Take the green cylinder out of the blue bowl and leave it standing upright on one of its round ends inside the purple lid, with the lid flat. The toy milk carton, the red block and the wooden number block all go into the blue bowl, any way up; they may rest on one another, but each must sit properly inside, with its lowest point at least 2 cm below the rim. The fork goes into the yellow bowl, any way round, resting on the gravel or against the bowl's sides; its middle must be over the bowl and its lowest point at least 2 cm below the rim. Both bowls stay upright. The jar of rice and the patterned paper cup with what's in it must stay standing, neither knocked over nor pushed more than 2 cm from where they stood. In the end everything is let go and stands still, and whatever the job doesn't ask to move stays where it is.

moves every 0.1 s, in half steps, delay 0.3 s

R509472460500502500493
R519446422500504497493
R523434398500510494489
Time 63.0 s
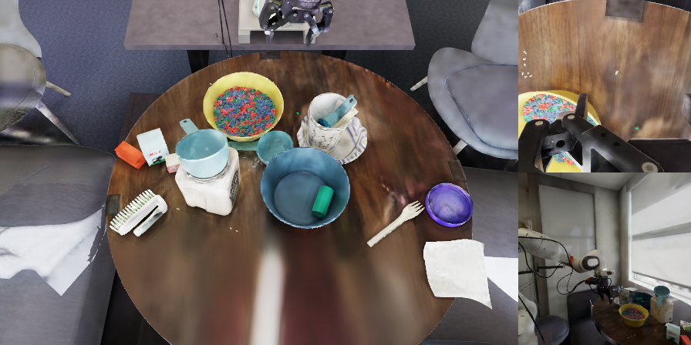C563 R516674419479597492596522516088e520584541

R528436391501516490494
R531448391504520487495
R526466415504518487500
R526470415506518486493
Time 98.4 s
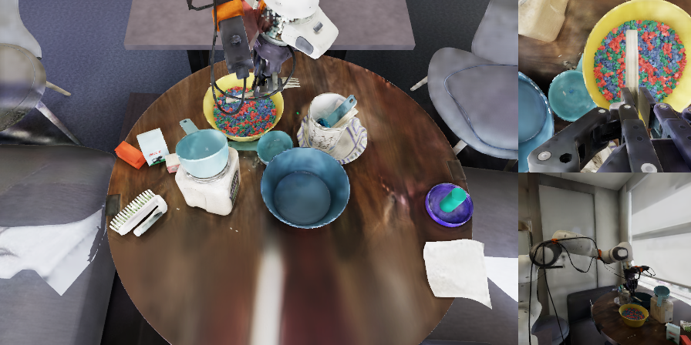C563 R498665381479598498481498598013e514589501

R474560542496502496490
R483554537496502496490
R488544528496502496490
R493538524496502496490
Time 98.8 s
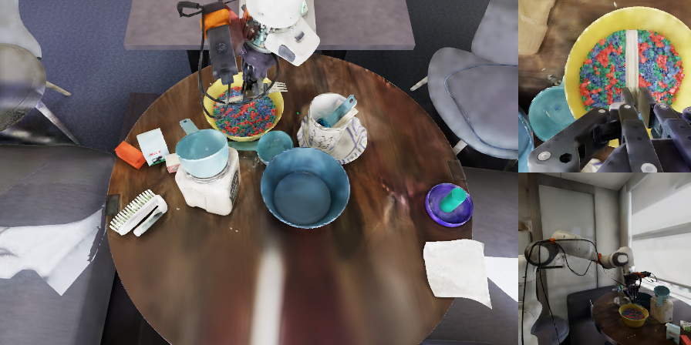C563 R493674385479598498482498598013e514588503

R493532521496502496490
R493528518494504497490
R491526517494504497490
R490524515494504497490
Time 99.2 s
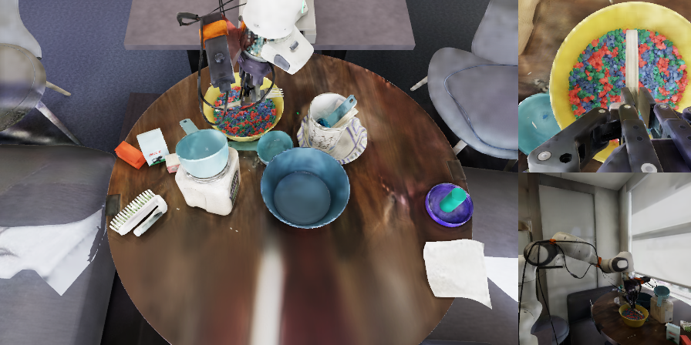C563 R493680386479598499481497598013e513588504

R490524515494504497490
R491524514494504497490
R490518513496504499490
R490514513496504499490
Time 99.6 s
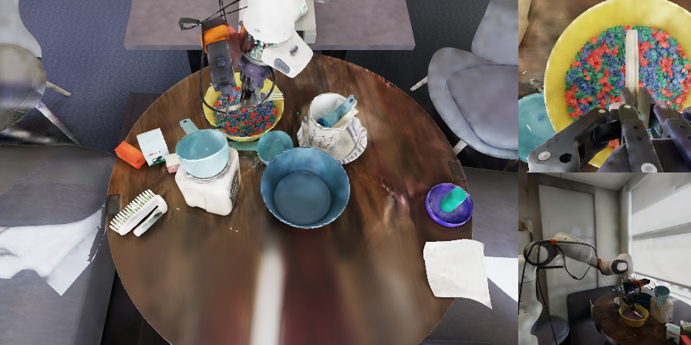C563 R493683387480598498481498598013e513588504

R490510513496506499490
R489508511496506499490
R489508511496506499490
R489508511496506499490
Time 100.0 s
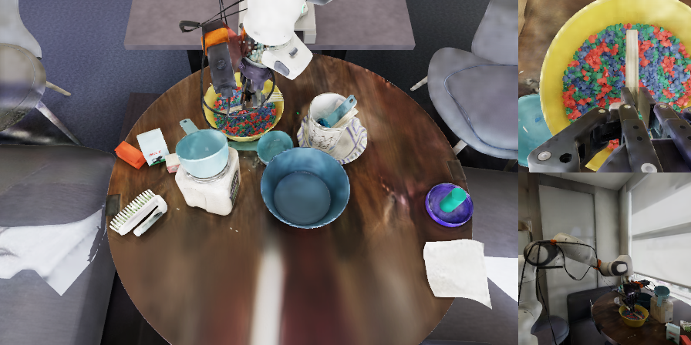C563 R493684387480598498480498598013e513588504

R491506511496504499490
R497502511
R501498510
R504494507
R504494504
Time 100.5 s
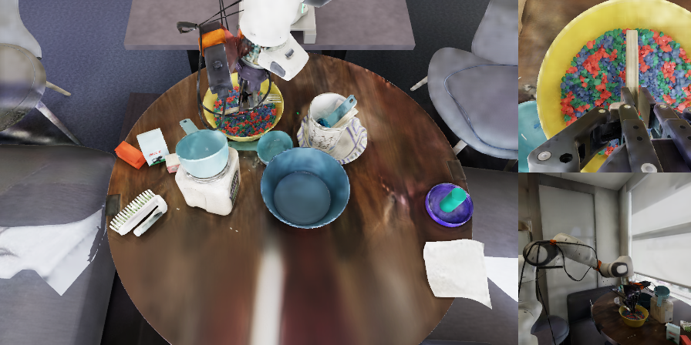C563 R491686388480598497482499598013e513588504

R504496501
hold
R503502497
R501504496
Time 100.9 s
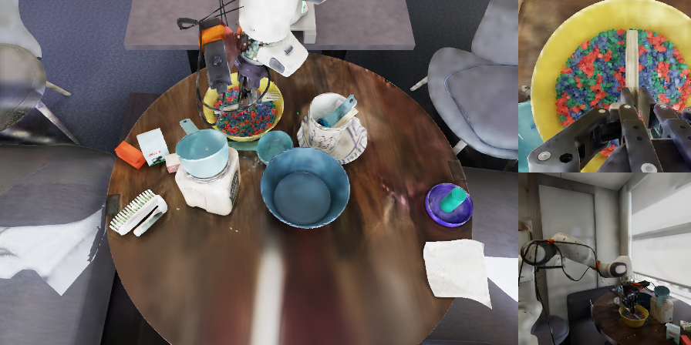C563 R492685389480598496482500598013e514587506

R500502497
R500502497
R500502497
R500502497
R500502497
R500502497
R500502497
R500502497
R500502497
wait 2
R500498497
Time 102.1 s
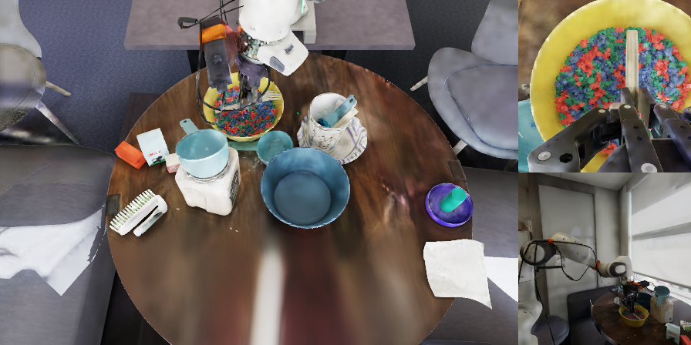C563 R492685389480598496483500598013e514587506

R499498496
R500498497
R500498497500500500519
R500498497500502500519
R500500497500502500519
R500500497501502499510
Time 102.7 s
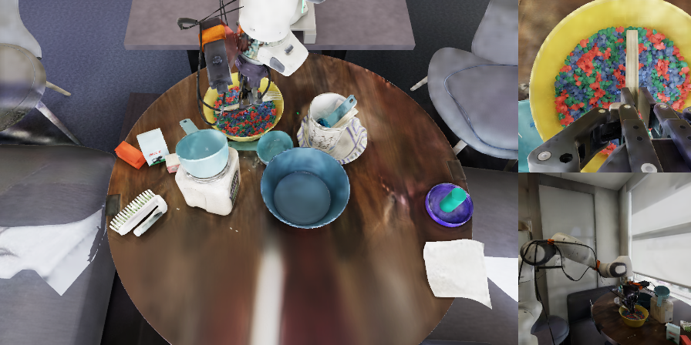C563 R492685389480598496482500598013e514587506

hold
hold
R487458504500504500500
R473416507500506500500
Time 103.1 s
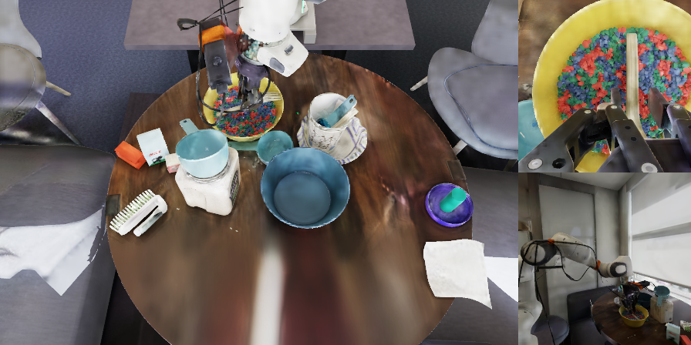C563 R492685388481598496482501598032e513587505

R458406508497522494500
R448410512496536490500
R436434515494546489505
R432456516494554489505
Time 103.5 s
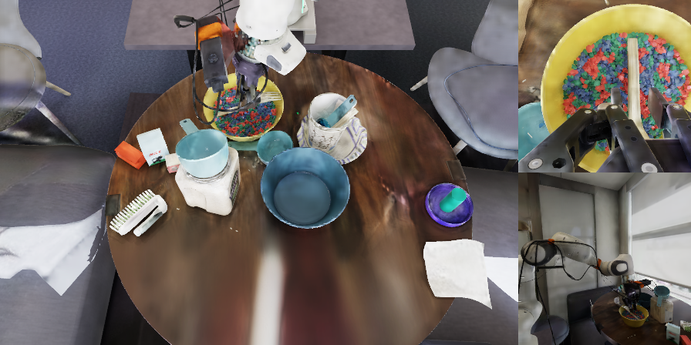C563 R490679387482598496486501599032e513587506

R431474512496556487510
R432484508494558486506
R432490499494558486510
R431494492494558486505
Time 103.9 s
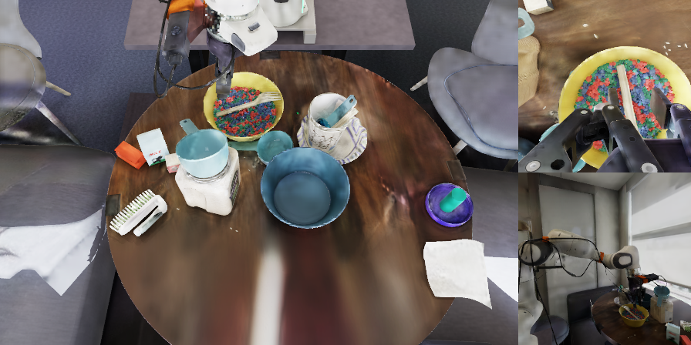C563 R479670388487599496510505599038e511587507

R432496483494558486510
R435498474496558484506
R439500464496558484510
R441502457496558484505
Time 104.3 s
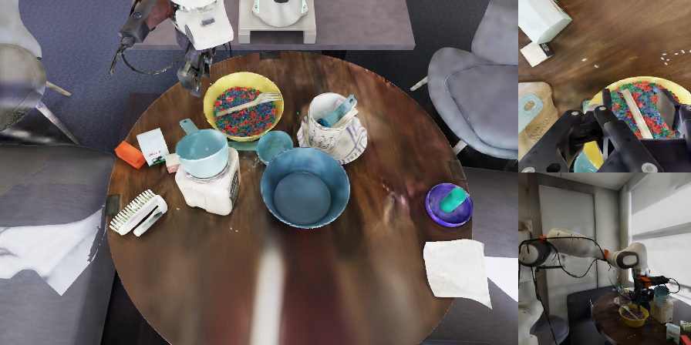C563 R468669388493600494537508592049e508588505

R441504451496558484510
R442506450496558484506
R441510451496558484510
R440514453496558484505
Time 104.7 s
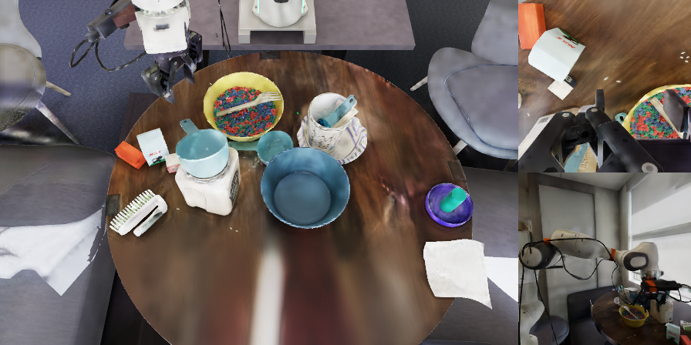C563 R459669382499600491562507578061e503591499

R441522454497558486508
R445526456496558487500
R461520466497542491500
R473526470497528494500
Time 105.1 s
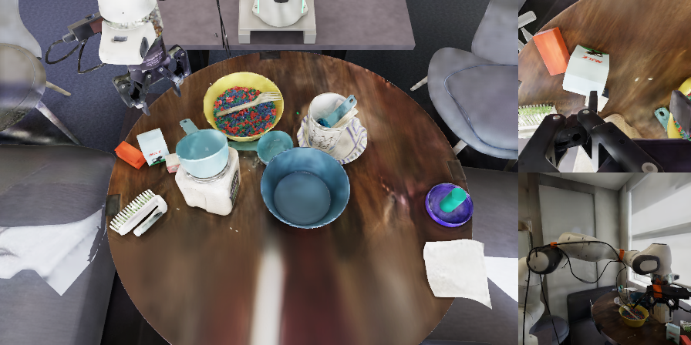C563 R450671376504599487582504557071e498595493

R480526474497518497500
R485528479499514499500
R485526481497510500500
R486524483497510500500
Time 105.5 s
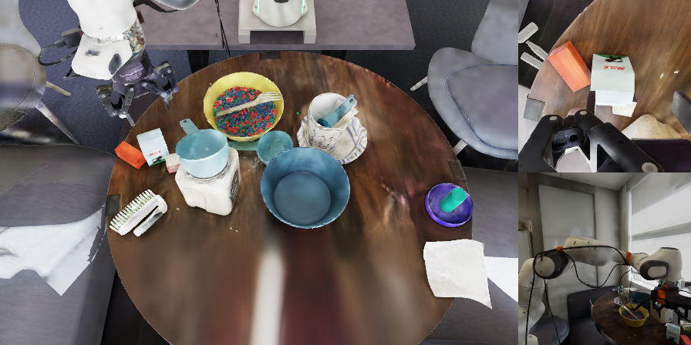C563 R445676372507599486590500543074e495599488

R487518487499508501500
R489516489499508501500
R489514489499508501500
R489514489499508501500
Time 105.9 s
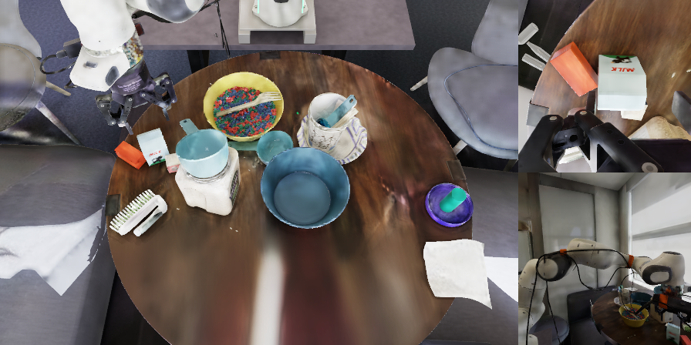C563 R444680370507599485591500541074e494601486

R490512490499506501500
R490506493
R492502494
R493498496
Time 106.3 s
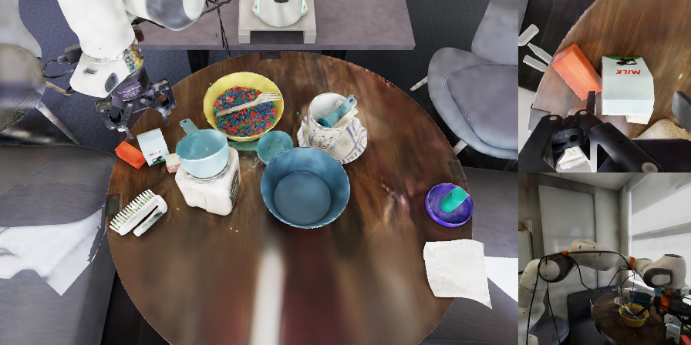C563 R443683369507599485592500540074e493602485

R493496496
R493496496
R494498497
hold
hold
